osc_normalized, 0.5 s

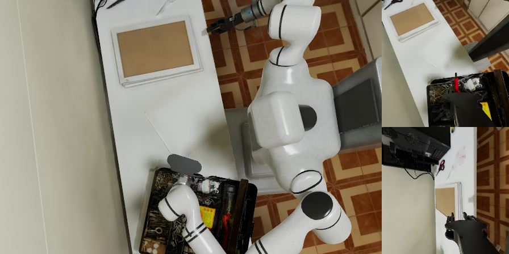R 125 -454 90, 85 8 -53, -52 -5 -85, 36. L 299 123 178, -6 -15 -99, -91 41 0, 26. Camera 277 112 1301, -2 -15 -99, -99 12 0

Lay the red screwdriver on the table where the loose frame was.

[0.000, 0.000, 0.000, 0.000, 0.000, 0.000, -0.20, -0.001, -0.007, -0.075, 0.000, 0.000, 0.000, 0.16]
